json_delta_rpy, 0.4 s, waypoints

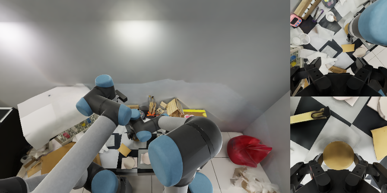R 335 104 41, 0 -1 -100, -53 85 0, 74. L 327 219 301, -3 0 -100, -68 -73 3, 85. Camera -102 21 962, 68 2 -74, 2 -100 -1

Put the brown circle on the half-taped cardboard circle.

{"right": {"position": {"x": 62.6, "y": -58.7, "z": 3.8}, "rotation": {"roll": 0.1, "pitch": -0.1, "yaw": -23.1}, "grip": 0.75}, "left": {"position": {"x": 0.0, "y": 0.0, "z": -0.1}}}
